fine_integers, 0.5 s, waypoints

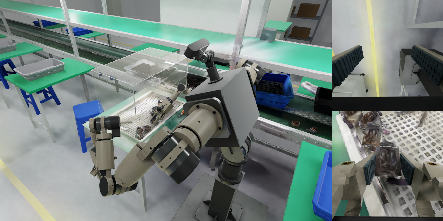R 492 -69 45, 34 63 -70, 88 -48 0, 34. L 371 455 91, -2 1 -100, 1 -100 -1, 75. Camera -255 806 923, 48 -67 -56, -81 -59 0
49200,-6934,4543,-22184,-13194,-9224,3444,37064,45482,9099,-31358,-225,373,7544

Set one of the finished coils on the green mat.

44549,-6931,8933,-22277,-13150,-9201,0,37064,45482,9099,-31358,-225,373,7544
